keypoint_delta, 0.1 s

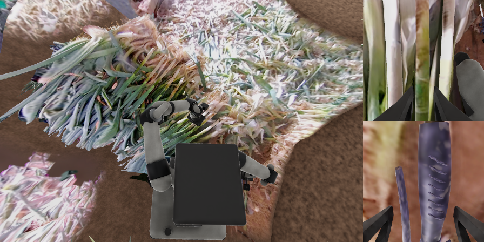R 471 1537 313, 0 100 -2, -99 0 10, 67. L 111 1126 571, 25 97 2, 76 -19 -62, 22. Camera 1558, 0 89 46, 100 0 0

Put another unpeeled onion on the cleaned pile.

R498500502505500500496500501 L500500500504499497496501503
